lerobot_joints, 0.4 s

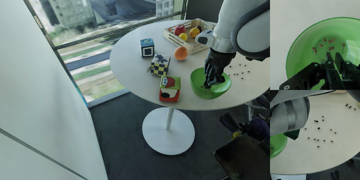R joints 12 12 7 -149 0 161 -49, 410 144 51, -1 2 -100, -94 35 1, 13. Camera 115 517 471, 67 -15 -73, -32 -94 -10
{"j1.pos": 11.7, "j2.pos": 11.9, "j3.pos": 6.8, "j4.pos": -149.4, "j5.pos": -0.2, "j6.pos": 161.0, "j7.pos": -49.3, "grip.pos": 15}

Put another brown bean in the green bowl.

{"j1.pos": 12.5, "j2.pos": 6.9, "j3.pos": 6.4, "j4.pos": -149.5, "j5.pos": -1.3, "j6.pos": 156.0, "j7.pos": -47.4, "grip.pos": 25}
